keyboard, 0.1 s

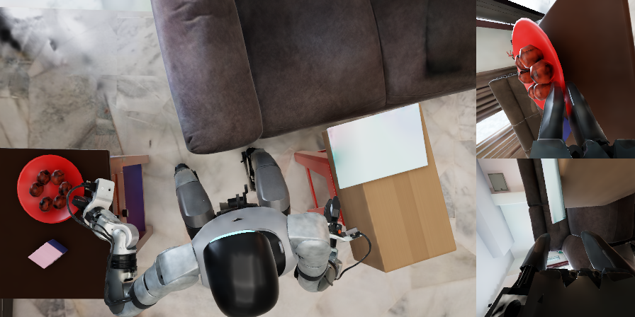R 329 1174 -143, 20 28 94, -6 96 -27, 48. L -365 1102 -126, -63 71 30, 65 70 -30, 6. Camera 1898, 5 100 -2, 100 -5 0

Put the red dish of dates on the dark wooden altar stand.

R> z2 L> f1 x6
